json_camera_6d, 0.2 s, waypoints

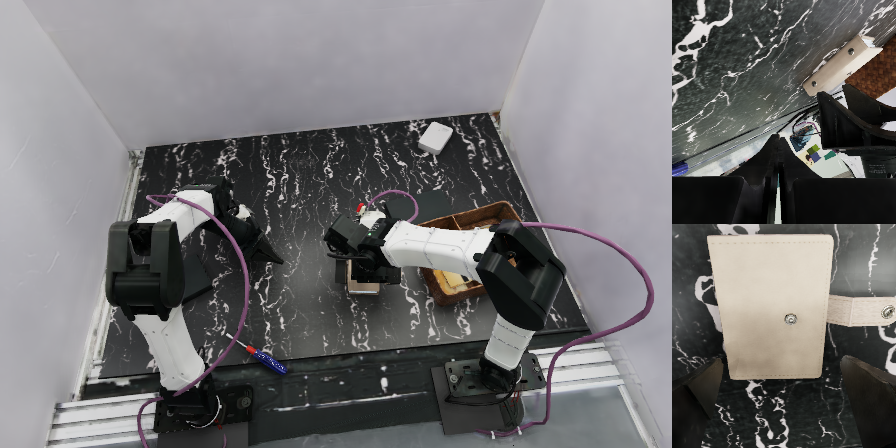R 72 125 921, 3 17 98, 100 0 -4, 90. L -139 79 925, 67 43 60, 62 -77 -14, 0. Camera 891, -2 -54 -84
{"right": {"position": [0.072, 0.125, 0.921], "rotation": [0.008, -0.985, 0.171, 0.999, 0.002, -0.035], "gripper": 0.090}, "left": {"position": [-0.139, 0.079, 0.925], "rotation": [-0.406, -0.470, 0.784, 0.619, -0.773, -0.142], "gripper": 0.000}}

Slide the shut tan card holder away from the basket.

{"right": {"position": [0.070, 0.131, 0.931], "rotation": [0.013, -0.983, 0.181, 0.999, 0.003, -0.052], "gripper": 0.091}, "left": {"position": [-0.139, 0.078, 0.925], "rotation": [-0.407, -0.475, 0.780, 0.618, -0.772, -0.147], "gripper": 0.000}}
